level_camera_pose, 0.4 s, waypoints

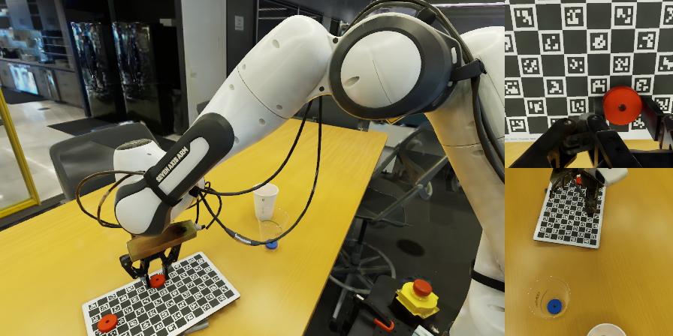R -213 536 481, 4 100 -5, -81 0 -59, 36. Camera 561, 2 43 90, 100 -4 0
R447634370504600495419500441036

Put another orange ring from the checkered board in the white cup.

R447627372504600494419500441000
